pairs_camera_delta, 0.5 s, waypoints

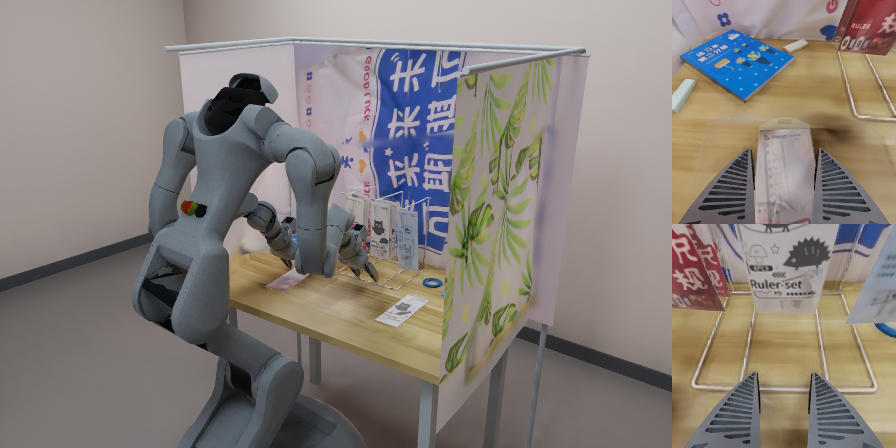R 110 184 2104, 36 55 75, 82 20 -54, 67. L -132 160 2171, 32 56 76, 85 18 -49, 82. Camera 915, 0 -94 -34

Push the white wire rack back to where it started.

R: position x=-2 y=+4 z=-2 rotation rx=-0.7 ry=-0.3 rz=+0.1 grip=-1 | L: position x=+1 y=+2 z=+3 rotation rx=+0.2 ry=+0.1 rz=-0.2 grip=-1
